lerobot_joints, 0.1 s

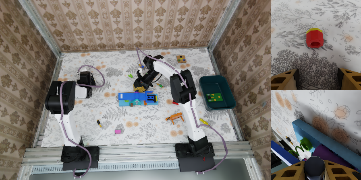R joints 22 139 113 -69 -48 13, 360 -10 65, -35 65 -67, 1 -72 -70, 21. L joints -6 118 51 29 -20 -13, 479 333 17, 76 29 -58, 35 -94 -2, 50. Camera -138 -9 939, 49 1 -87, -3 -100 -2
{"right_j1.pos": 21.7, "right_j2.pos": 138.6, "right_j3.pos": 112.8, "right_j4.pos": -68.7, "right_j5.pos": -47.8, "right_j6.pos": 13.0, "right_grip.pos": 23, "left_j1.pos": -6.2, "left_j2.pos": 117.7, "left_j3.pos": 51.4, "left_j4.pos": 28.6, "left_j5.pos": -19.5, "left_j6.pos": -13.0, "left_grip.pos": 54}

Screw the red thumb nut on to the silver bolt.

{"right_j1.pos": 21.7, "right_j2.pos": 138.6, "right_j3.pos": 112.8, "right_j4.pos": -68.7, "right_j5.pos": -47.8, "right_j6.pos": 13.0, "right_grip.pos": 20, "left_j1.pos": -6.2, "left_j2.pos": 117.9, "left_j3.pos": 53.1, "left_j4.pos": 32.0, "left_j5.pos": -22.1, "left_j6.pos": -14.0, "left_grip.pos": 53}
